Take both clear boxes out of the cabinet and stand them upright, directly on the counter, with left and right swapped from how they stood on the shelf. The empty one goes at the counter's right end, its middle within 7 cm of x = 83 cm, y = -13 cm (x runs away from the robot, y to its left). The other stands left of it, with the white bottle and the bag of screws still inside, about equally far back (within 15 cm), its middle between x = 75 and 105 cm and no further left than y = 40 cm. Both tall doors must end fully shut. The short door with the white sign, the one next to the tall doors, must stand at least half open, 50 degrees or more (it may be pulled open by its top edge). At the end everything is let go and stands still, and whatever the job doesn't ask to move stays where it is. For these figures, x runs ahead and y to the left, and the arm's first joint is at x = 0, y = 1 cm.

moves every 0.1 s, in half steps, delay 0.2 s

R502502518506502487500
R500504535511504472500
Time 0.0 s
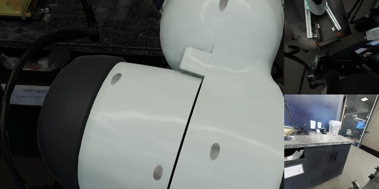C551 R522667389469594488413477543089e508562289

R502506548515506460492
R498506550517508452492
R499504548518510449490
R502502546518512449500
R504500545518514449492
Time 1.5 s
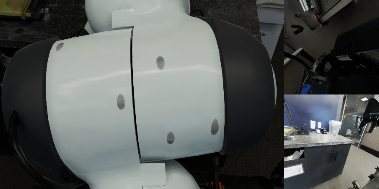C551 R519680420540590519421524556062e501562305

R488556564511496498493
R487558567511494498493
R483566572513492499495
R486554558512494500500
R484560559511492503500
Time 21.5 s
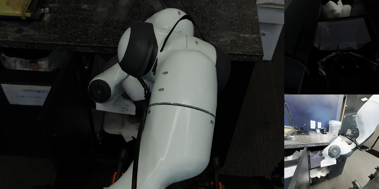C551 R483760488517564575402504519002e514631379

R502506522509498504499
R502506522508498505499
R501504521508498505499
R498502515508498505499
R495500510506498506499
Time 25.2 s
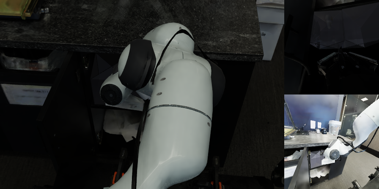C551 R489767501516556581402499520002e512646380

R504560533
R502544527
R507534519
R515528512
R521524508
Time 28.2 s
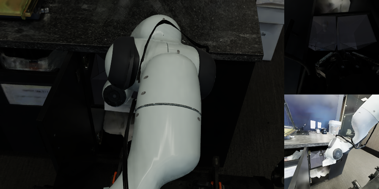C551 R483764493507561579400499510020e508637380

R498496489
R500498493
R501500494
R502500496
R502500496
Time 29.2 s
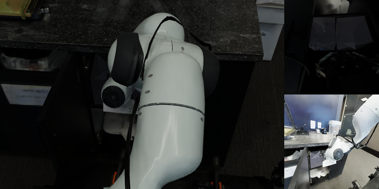C551 R483763492507561579400500510020e509635380

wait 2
R496508521503498498500
R493516542508496498500
R493528558512494497500
R493544570513494499500
R495558564510496501500
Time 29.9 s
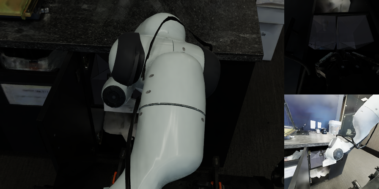C551 R483762494507559581400501508020e510638380

R492566556507498503500
R490566546
R488560538
R488550531
R488546526
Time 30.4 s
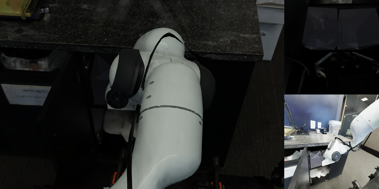C551 R484769503506555584400501507020e508650380

R489538521
R489532516e467564488
R489532509e468554489
R490532504
R488532500
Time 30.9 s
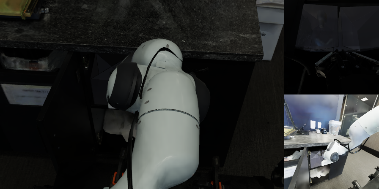C551 R484771506506554584400503505020e507657379

R490532499496502505500
R491532496494504506500
R492532495496502505500
R498524501
R505510509
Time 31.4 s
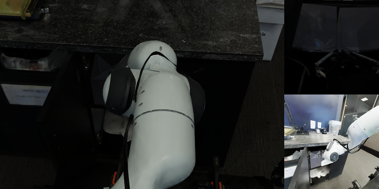C551 R482774504505556583400502505020e505659378

R509498511502502503481
R512496509502502503481
R511496507501502502484
R507494507503502501495
R504482500
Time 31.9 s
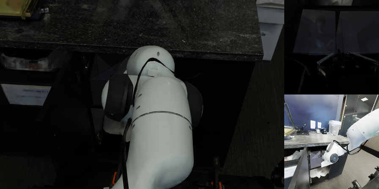C551 R483776505505556583400501505004e504661378

R505472492
R504460488
R505450481
R504450483
R503450489
R505452497
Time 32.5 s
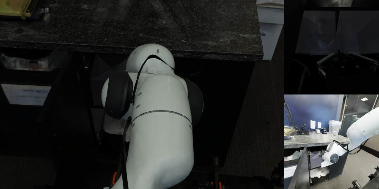C551 R483775503506557582400501506004e504659379

R504452502
R503452505
R504452507506498499497
R501456506
R500466500
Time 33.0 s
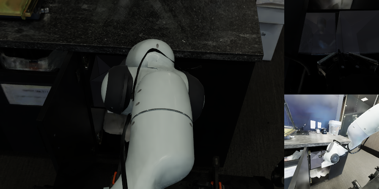C551 R484774502506556583400501507004e504655379

R499480494
R495496489
R494510487
R495514491
R495512496
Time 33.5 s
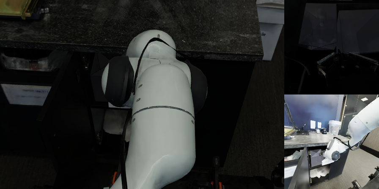C551 R484768503505555584400501506004e505650380

R497506502
R497502507
R498500508
R497500507
R500502507
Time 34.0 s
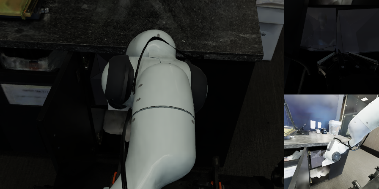C551 R484769502505555583400501506004e505650380

R500502507
R501502506
R500504504
R501506502
R500508500
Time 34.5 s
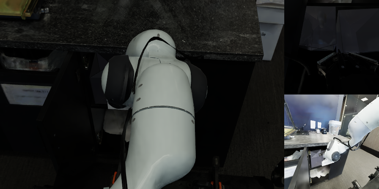C551 R484768503505555584400501506004e505650380

R500506500
hold
hold
hold
hold
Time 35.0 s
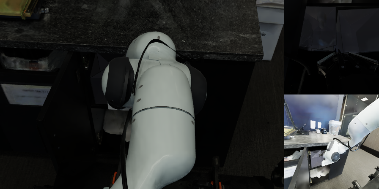C551 R484770503506554584400501506004e505651380

hold
hold
hold
hold
hold
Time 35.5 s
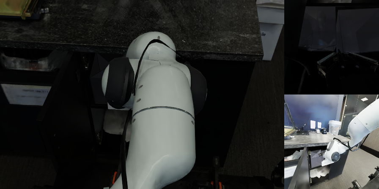C551 R484770503505555583400500506004e505651380

hold
R497470460496502500497
R494442422493506500497
R494414384491506501497
R498390358489510502497e541290479
R508404380492510502497e546326479
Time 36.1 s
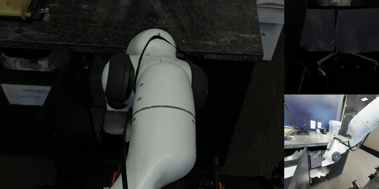C551 R481766497505557582400501505004e507641379

R517406363491508501497
R525410349491504496497
R524430375494504494497e543372459
R520420368497498495497e547370450
R519412362500494496497
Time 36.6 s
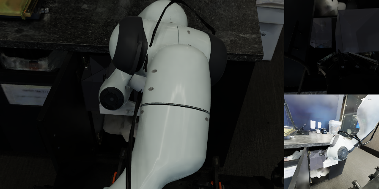C551 R479754480503561579400498505004e513621376

R525400349501488494497
R527416380504492495497e549388435
R528406377505492497497e549384423
R539390384506496499497
R552374381505498497497
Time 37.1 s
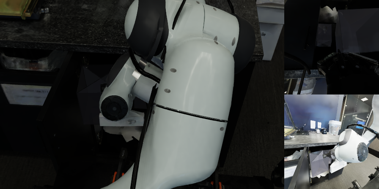C551 R479741460497563578400499497004e522602367

R548394410507500496497e527392406
R560378426507508496497e514386393
R569366437505514497497
R587356447502520496497
R574386457502520496497e476404393
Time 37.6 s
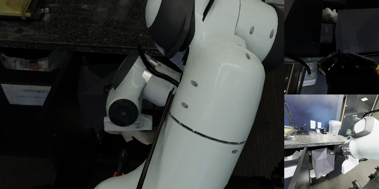C551 R485725449496562579400499496004e528588355

R577376462502524496497e457404383
R580372463503528498497
R592362462501532497497
R602350463502534496497
R578380466502528496497
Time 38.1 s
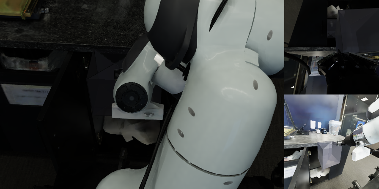C551 R499703446505562578400499507004e524574337

R576372467505530497497
R580370470506532499497
R593358476507534500497
R614356491509534499497
R592386497509528499497
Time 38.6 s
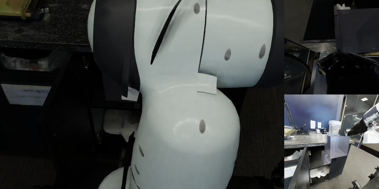C551 R511684443515563576402502518004e511565323

R599390512510528501497
R592414523509524504497
R596428535508520505497
R600438544507516503497
R580456538505512504497
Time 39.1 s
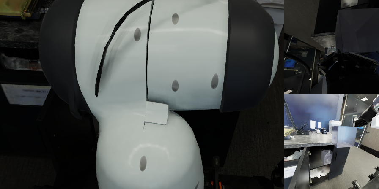C551 R527669445524561576404503528004e506563317

R576472547505510504497
R574484556506506506497
R582488565506506506497
R572490557506506506497
R577496561505504504497
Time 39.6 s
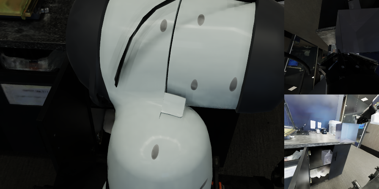C551 R538665451526559576405503530004e512564319

R577498565505504504497
R584498573505504504497
R571496562506504506497
R573500565506504506497e563534546
R572502568506502506497e562540547
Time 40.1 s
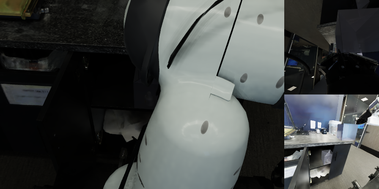C551 R552666461526558577404503529004e526569326

R577500572505500504497
R560498564
R563502565
R567504567504500502497
R574502574506500501497
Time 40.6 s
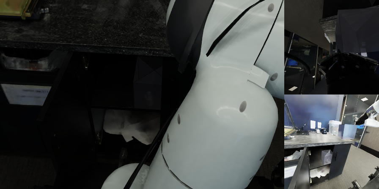C551 R564667470525557578404502529004e536575333

R560502564507500503497
R562512567505500504497
R561520568
R562522567
R546516556e535556542
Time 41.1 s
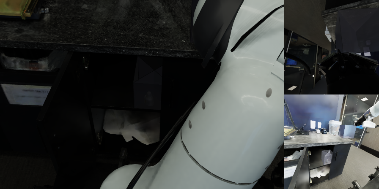C551 R574668478524556579404502528004e543582339

R529526548e534550533
R516532537
R513536529
R511532526505504504497
R514520522505504504497
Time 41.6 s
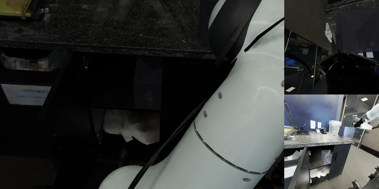C551 R579674485522557579403502526004e549590344

R513516518506504501497
R516512514504506500497
R513512513504506500497
R511512514504506500497
R510514513503506501497
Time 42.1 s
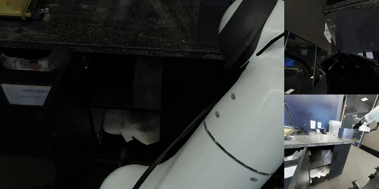C551 R580678486522556580403501526004e552594345

R510516513503506501497
R511514510
R508514509
R507512507
R509510506
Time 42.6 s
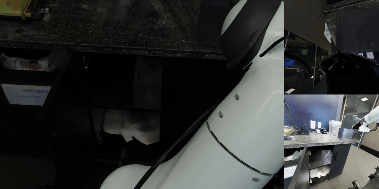C551 R580679487522556580403501526004e553595345

R509510506
R509510506
R508510505
R505508504
R504506502
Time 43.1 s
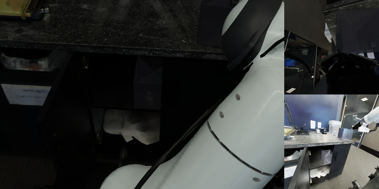C551 R581680488523555580404501527004e553595346

hold
hold
hold
hold
R497496499
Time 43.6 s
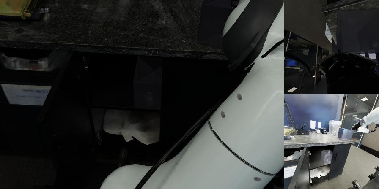C551 R581681488524555580404500528004e554596346

R497496499
R497496499
R497496499
R497496499
R497496499
R497496499
R498496504500500500514
R499496506499498498513
R499480503499500498511
R500468496
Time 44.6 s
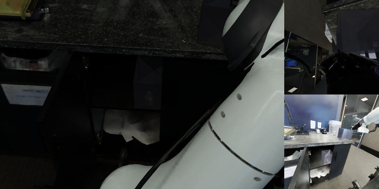C551 R581679489524554580404500528017e553595346

R498448482
R496426467
R482436443
R465454420
R452482398493502500500
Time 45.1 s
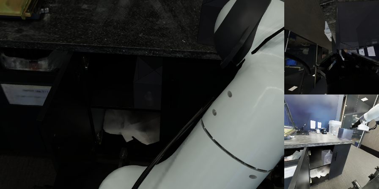C551 R580670489523553581404500527017e550592345

R462504408493502500500
R459522410492504498500e480446437
R449534414492506498500
R437540412490508499500
R430548416490508499500
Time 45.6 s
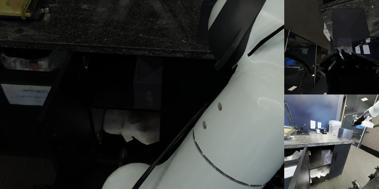C551 R570667478522555581404498527017e545582337

R429550419489510497500
R430552424489510497500
R453538435491510496500
R455538438491510496500
R452540440491512496500
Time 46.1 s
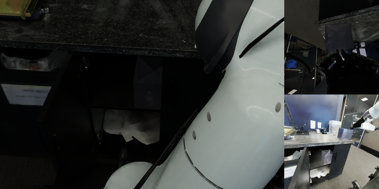C551 R557675470522558578404498529017e541578333

R439548439490512499500
R451538448492510498500
R448540450492510498500
R448542450492510498500
R440552448492510498500
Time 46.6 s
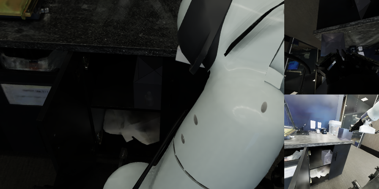C551 R546683464524561575405499532017e536575333

R453540454492508498500
R451544458493506497500
R450548460493506497500
R444558462492506498500
R454548467493506500500e500504507
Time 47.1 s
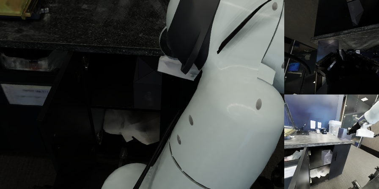C551 R535691460525563573406499533017e534575334

R451556474493504500500
R449566478493502500500
R441580480491502501500
R454568482492502502500
R450572488494500501500
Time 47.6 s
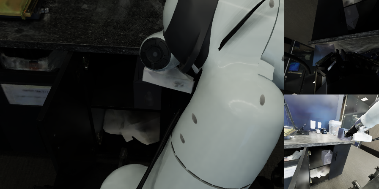C551 R525699458525564573406500533017e534577338

R449574494494498501500
R442582498494496499500
R454568498494496499500
R453572503494494499505
R452576510494492499505
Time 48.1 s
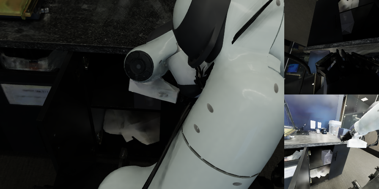C551 R516708459524564573405500532017e537583344

R448584515496490498500
R462572511496492498500
R459578513496492498500
R459582518496492498500
R453588522496492498500
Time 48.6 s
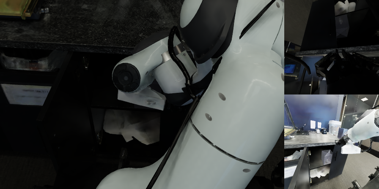C551 R507718461521564574404499528023e539591352

R463574516496494498500
R462580523496494498500
R464584529496492498500
R462592537497492495500
R472578527497494495500
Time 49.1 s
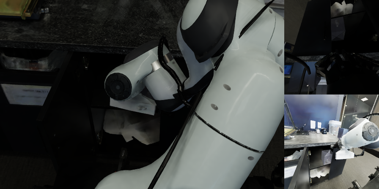C551 R498730466518563576403499524023e540602361

R472582531497494495500
R474584537497492495500
R473590547499490494500
R483578537499492494500
R480582540498492492500e472578538
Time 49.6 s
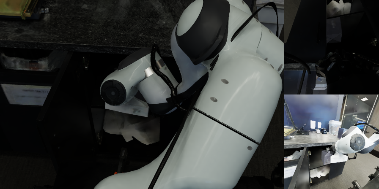C551 R492740474515561578402498521023e538614368

R481586545498492492500e465582538
R480586552499492494500
R479576543499492494500
R481574535498492497500
R486570527495492496500
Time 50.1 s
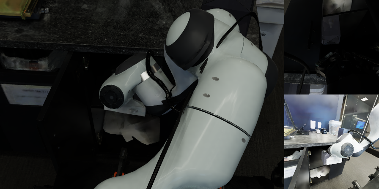C551 R489749483515558580402499519023e533626373

R489566523495494496500e465554519
R491560520495494496500e462544519
R489554516495494496500
R488546512494494499500
R491544508494494499500
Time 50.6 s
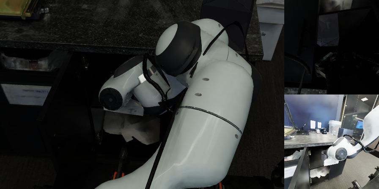C551 R487756488514557581402500517023e529633376

R494544506494494499500e470524509
R498544504494496499500e469524510
R495544503494496499500
R494536499494496499500
R496534493494496499500
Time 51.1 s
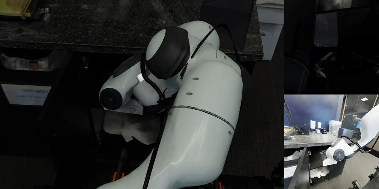C551 R486758491513556582401500516023e526636378

R500534488494496499500
R502532487493496500500
R502532485493498500500
R502530485492498498500
R502526487494498499500
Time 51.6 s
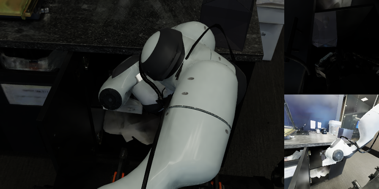C551 R485759492512556582401499515023e524638378

R499518491
R498510497
hold
hold
hold
